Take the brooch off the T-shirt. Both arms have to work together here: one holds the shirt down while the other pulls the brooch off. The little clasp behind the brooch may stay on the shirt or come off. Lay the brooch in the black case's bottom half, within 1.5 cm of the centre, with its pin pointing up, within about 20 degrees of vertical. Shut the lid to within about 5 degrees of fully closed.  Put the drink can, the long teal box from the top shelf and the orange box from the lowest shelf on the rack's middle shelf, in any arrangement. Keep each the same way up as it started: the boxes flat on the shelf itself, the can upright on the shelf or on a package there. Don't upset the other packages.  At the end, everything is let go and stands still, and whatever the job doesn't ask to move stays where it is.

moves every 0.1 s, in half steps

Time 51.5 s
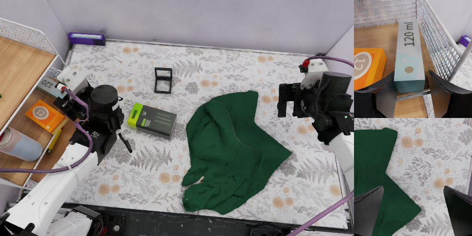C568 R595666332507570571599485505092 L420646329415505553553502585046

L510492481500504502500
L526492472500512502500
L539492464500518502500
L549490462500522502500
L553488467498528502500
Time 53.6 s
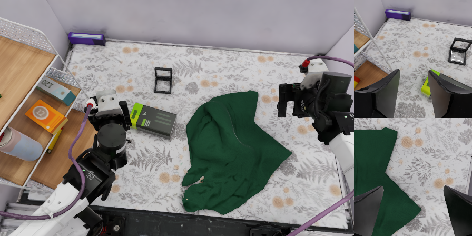C568 R595666332507570571599485505092 L453651324478517596598505521046

L526462504513518493500
L518460502513512493500
L512460503513508493500
L506462501514502495500
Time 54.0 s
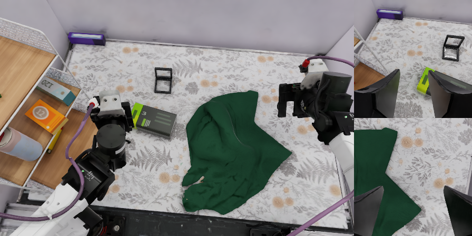C568 R595666332507570571599485505092 L456651324484518597599505515046

L502460502516500495500
L500458502516500495500
L500460502515500493500
L500460504515500493500
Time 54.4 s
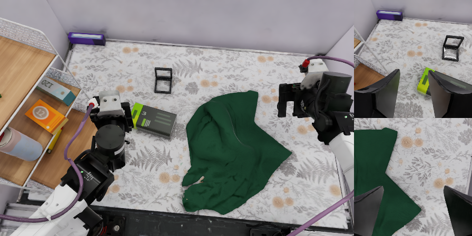C568 R595666332507570571599485505092 L456650323485517597599505514046

L502466504513500493500
L502476504510498495500
L502486504506498497500
L500492502
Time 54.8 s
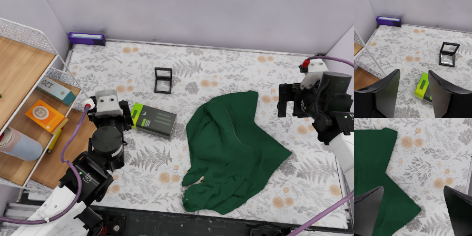C568 R595666332507570571599485505092 L456647324485513598599502514046

L500496502
hold
hold
hold
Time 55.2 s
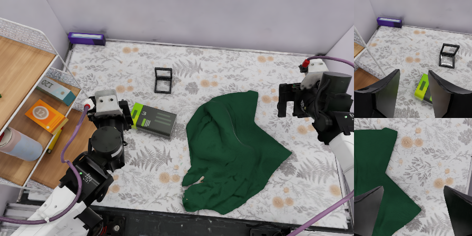C568 R595666332507570571599485505092 L456646324485512598599501515046

hold
R500500500500500500460 L512512501493510511482
R500500500500500500460 L524522500486520521482
R500500500500500500460 L534532501481528532487
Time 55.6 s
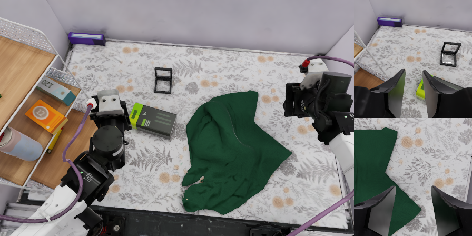C568 R595666332507570571599485505054 L456647324485513598599504514029

R500500500500500500466 L542538500475534538500
R500500500500500500471 L544540498473538540500
R500500500500500500484 L544536496474540542500
L544538494475540540500
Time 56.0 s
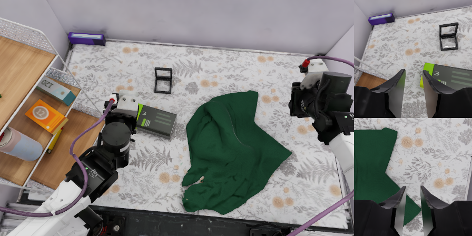C568 R595666332507570571599485505021 L461653324496522597597522498028

L543540492475542540500
L543542490475542540500
L543540488475544540500
L543538486475544538500
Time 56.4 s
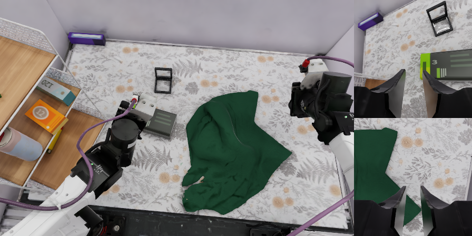C568 R595666332507570571599485505021 L468660324510535593588541475028

L541538484477544538500
L540538480477546536500
L540540478477546536500
L540538476477548534500
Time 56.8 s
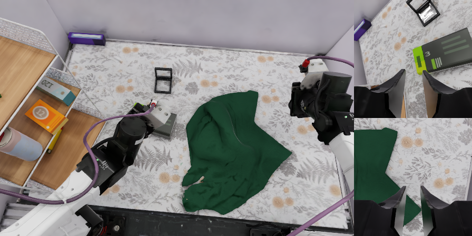C568 R595666332507570571599485505021 L473666322520547586573552455028

L540538476477548532500
L538540473477548530500
L538540471477550530500
L537540467477552530500
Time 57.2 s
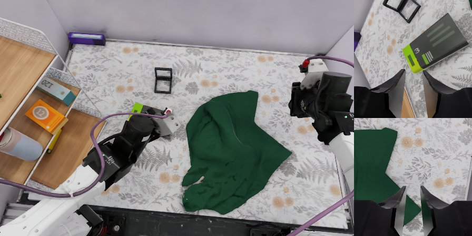C568 R595666332507570571599485505021 L477671319528559576553556436028

L537538465476552528500
L535538461478552526500
L535538459476554524500
R480512480492496499500 L532536457478552522500
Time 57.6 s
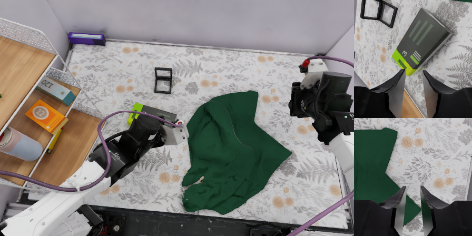C568 R595666332507570571599485505021 L482677315535570562529555422028

R460526461482490500500 L532532457478552520500
R460530455480490500500 L527524461481542514500
R449538440474488498500 L525524460481542514500
R445542429470488499500 L524524458479542512500
